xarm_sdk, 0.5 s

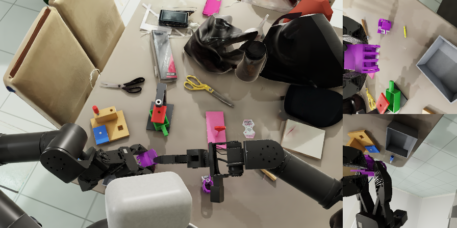R 292 2 242, 2 90 -43, -27 42 87, 11. L 301 31 214, 34 -49 -80, 86 51 5, 48. Camera 32 -48 1164, 42 2 -91, 7 -100 1
right.set_servo_cartesian([292.5, 1.9, 241.7, 116.2, 14.5, -174.3])
right.set_gripper_position(99)
left.set_servo_cartesian([301.1, 30.6, 213.8, 176.1, 36.2, 118.3])
left.set_gripper_position(439)

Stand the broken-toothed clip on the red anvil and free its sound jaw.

right.set_servo_cartesian([293.1, 1.4, 240.2, 116.3, 14.5, -174.8])
right.set_gripper_position(0)
left.set_servo_cartesian([301.1, 30.5, 214.1, 176.0, 36.2, 118.2])
left.set_gripper_position(38)
